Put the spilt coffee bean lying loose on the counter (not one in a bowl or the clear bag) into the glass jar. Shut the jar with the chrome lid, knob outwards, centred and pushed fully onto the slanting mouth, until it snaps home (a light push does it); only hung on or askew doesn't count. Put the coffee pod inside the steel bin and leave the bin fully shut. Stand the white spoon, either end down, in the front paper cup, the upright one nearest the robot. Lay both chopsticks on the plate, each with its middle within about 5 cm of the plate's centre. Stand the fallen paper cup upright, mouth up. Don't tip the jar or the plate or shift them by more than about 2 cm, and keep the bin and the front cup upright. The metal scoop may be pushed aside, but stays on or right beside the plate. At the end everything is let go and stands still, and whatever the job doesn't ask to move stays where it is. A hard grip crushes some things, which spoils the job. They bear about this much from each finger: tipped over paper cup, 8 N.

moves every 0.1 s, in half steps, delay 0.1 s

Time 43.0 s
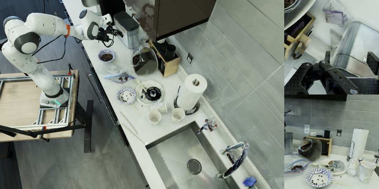C563 R461772517554580525424533556062e351677427

R479504393510550527467
R478504395510550527477
R478504397512550528486
R480504399512550528500
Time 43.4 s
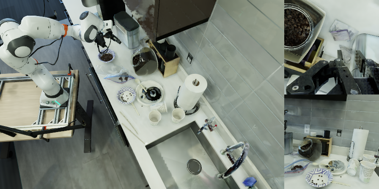C563 R460773502549586517438521575027e346676421

R483506398512550528500
R486508401512548528500
R488510405512548528500
R494514409512548528500
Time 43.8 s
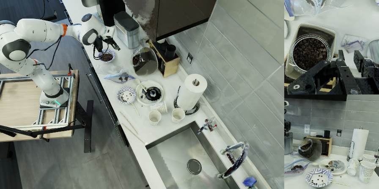C563 R460774488541590511456509589024e343676417

R501516414513548529500
R509520420513548529500
R518520424513550529500
R531522431512550528500
